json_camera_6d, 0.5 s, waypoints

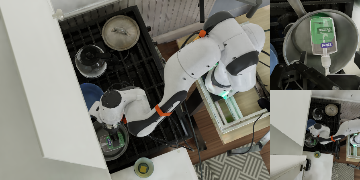R -102 190 1447, -7 47 88, 32 85 -42, 88. Camera 1640, 0 -24 -97
{"arm": {"position": [-0.102, 0.190, 1.447], "rotation": [0.946, -0.252, 0.204, 0.317, 0.848, -0.424], "gripper": 0.088}}

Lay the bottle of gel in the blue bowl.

{"arm": {"position": [-0.112, 0.226, 1.512], "rotation": [0.940, -0.329, 0.087, 0.333, 0.841, -0.425], "gripper": 0.088}}
